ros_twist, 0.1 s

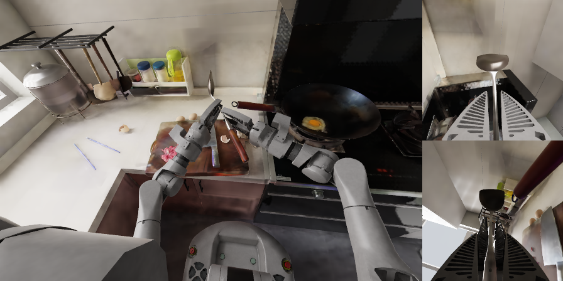R 515 75 237, 51 86 8, 27 -7 -96, 54. L 563 110 249, 85 -44 28, -28 7 96, 24. Base. Head 9 50. Camera 46 33 663, 63 15 -77, 13 -99 -9

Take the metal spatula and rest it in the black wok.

right_twist: {linear: {x: 0.011, y: 0.021, z: 0.003}, angular: {x: 0.00, y: 0.00, z: 0.00}}
right_gripper: {position: 0.055}
left_twist: {linear: {x: 0.000, y: 0.000, z: 0.000}, angular: {x: 0.00, y: 0.00, z: 0.00}}
left_gripper: {position: 0.000}
cmd_vel: {linear: {x: 0.000, y: 0.000}, angular: {z: 0.00}}
head: {pan: 0.00, tilt: 0.00}
